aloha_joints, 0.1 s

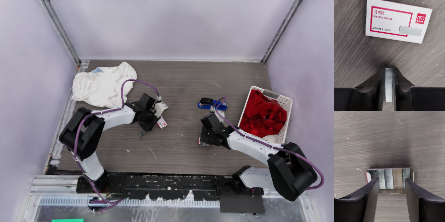R joints 34 72 31 -22 15 41, 216 -182 26, 50 3 -87, -13 -98 -11, 40. L joints -34 100 55 -21 6 14, 282 100 17, 27 -33 -91, -76 -65 1, 11. Camera -166 -1 948, 50 2 -86, 1 -100 -1
[-0.601, 1.737, 0.952, -0.360, 0.109, 0.241, 0.13, 0.597, 1.262, 0.537, -0.388, 0.270, 0.708, 0.45]

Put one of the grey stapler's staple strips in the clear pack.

[-0.606, 1.742, 0.955, -0.372, 0.096, 0.233, 0.10, 0.605, 1.273, 0.534, -0.358, 0.245, 0.690, 0.44]
